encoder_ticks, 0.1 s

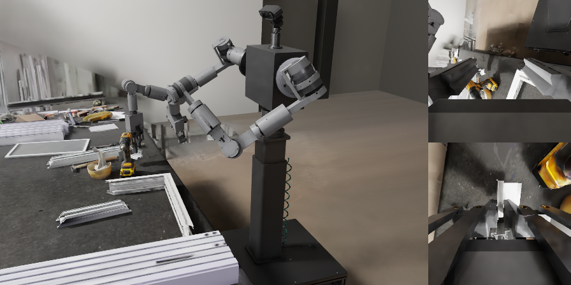R joints 147 -74 -86 -52 16 110 -115, 674 -357 82, -2 2 -100, 85 53 -1, 9. L joints 32 91 -73 -83 -65 99 104, 529 27 282, -18 -69 -70, -25 72 -65, 74. Torso joints 104. Base. Camera 883 1703 864, -28 -90 -34, -95 30 0
3720,1210,1073,1462,2226,3298,745,9,2415,3084,1216,1104,1307,3178,3226,74,104,0,0,2048

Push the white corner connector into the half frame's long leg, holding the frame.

3711,1210,1075,1441,2229,3310,748,0,2415,3084,1216,1104,1307,3178,3226,74,104,0,0,2048
